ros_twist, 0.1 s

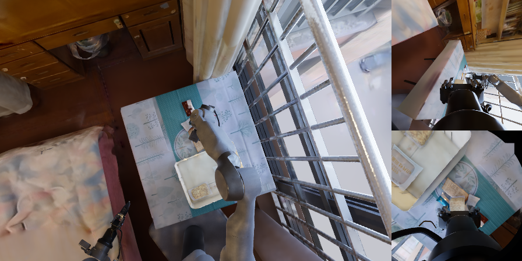R 499 -447 44, -1 -1 -100, 89 45 -1, 80. L 416 48 156, 38 -82 -43, 18 -39 90, 46. Camera 413 -333 1361, 7 -6 -100, -62 -79 1

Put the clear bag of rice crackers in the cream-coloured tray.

right_twist: {linear: {x: -0.007, y: -0.001, z: -0.033}, angular: {x: 0.00, y: 0.00, z: 0.00}}
right_gripper: {position: 0.080}
left_twist: {linear: {x: 0.000, y: 0.000, z: 0.000}, angular: {x: 0.00, y: 0.00, z: 0.00}}
left_gripper: {position: 0.046}
